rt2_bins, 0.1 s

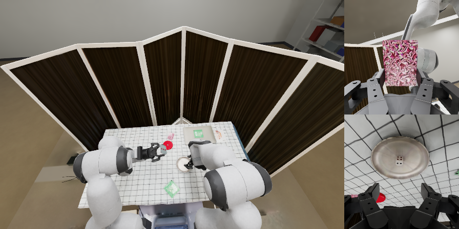R 429 -124 98, 24 53 -81, -92 40 -1, 70. L 416 56 302, 0 -91 42, -95 -12 -28, 52. Camera -40 -45 1158, 68 3 -73, 2 -100 -3

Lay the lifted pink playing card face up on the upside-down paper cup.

0 128 130 140 132 125 133 44 129 122 126 128 128 128 130
